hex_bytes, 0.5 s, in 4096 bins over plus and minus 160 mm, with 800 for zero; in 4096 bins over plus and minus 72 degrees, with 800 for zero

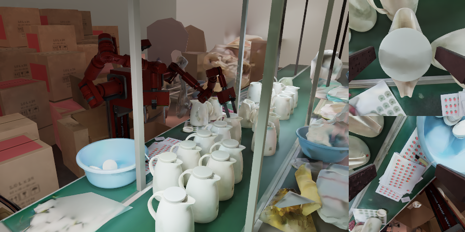R -108 515 1344, 0 100 0, -100 0 -1, 94. L 385 578 1631, 29 93 -22, -62 1 -79, 94. Camera 794, 0 34 94, 100 0 0

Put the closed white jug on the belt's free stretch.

8008008008008008000048A77F25F0800800800000
